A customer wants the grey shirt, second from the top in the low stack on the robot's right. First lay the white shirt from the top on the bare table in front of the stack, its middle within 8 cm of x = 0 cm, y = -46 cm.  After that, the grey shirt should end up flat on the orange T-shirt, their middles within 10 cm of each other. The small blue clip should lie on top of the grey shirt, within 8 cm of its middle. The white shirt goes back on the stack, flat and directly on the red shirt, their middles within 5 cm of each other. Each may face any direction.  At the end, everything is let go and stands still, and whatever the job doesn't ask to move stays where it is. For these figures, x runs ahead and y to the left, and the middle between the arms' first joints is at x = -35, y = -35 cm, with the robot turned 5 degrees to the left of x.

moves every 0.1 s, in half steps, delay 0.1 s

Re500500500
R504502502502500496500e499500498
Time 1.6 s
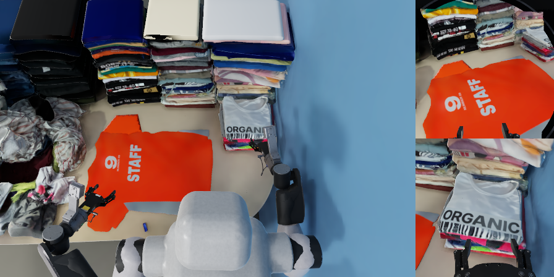C565 R561767378487556582599497517070e580763252 L399769322529557577594500465071e432743208

R509504503503500491500e499500496
R509508503504500488500e499500496
R510508505505500485500e498500494
R513510506504500481500e496500493
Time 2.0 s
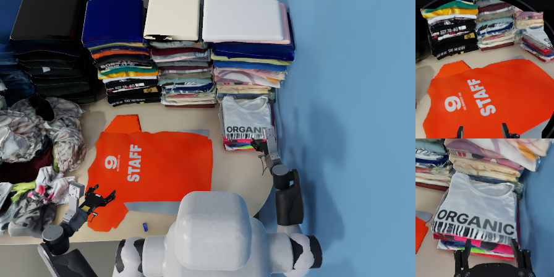C565 R563768379492554584598489516070e580763251 L399769322529557577594500465071e432743208

R512510507506500477500e496500491
R508510505507498474500e497500488
R507512503506494470500e496500486
R504510502507492467500e496500486
